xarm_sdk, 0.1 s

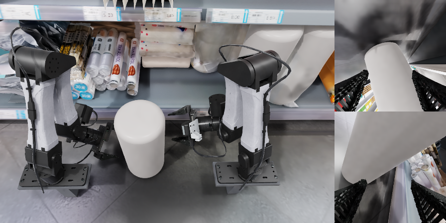R 175 -74 25, 8 95 -30, 69 17 70, 94. L 153 136 -69, 3 -78 -62, 84 -31 44, 94. Camera -252 -15 721, 58 -5 -81, -3 -100 4
right.set_servo_cartesian([175.5, -74.4, 24.6, 113.3, -40.0, 159.7])
right.set_gripper_position(850)
left.set_servo_cartesian([152.9, 135.6, -68.7, 144.8, 40.6, 45.1])
left.set_gripper_position(850)

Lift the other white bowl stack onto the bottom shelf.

right.set_servo_cartesian([175.5, -74.4, 24.6, 113.2, -40.1, 159.8])
left.set_servo_cartesian([142.0, 154.7, -48.6, 131.3, 25.6, 23.9])
